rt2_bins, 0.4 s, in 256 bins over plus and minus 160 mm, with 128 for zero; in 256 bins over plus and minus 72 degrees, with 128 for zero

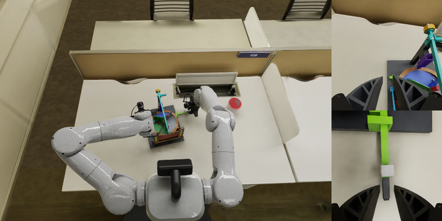R 574 -165 29, 11 23 -97, 97 18 15, 22. L 447 149 254, 63 12 -77, 21 -98 1, 25. Camera -106 45 1272, 48 -3 -87, -4 -100 1

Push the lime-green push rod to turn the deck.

0 128 128 128 128 129 128 255 128 128 128 128 128 128 180
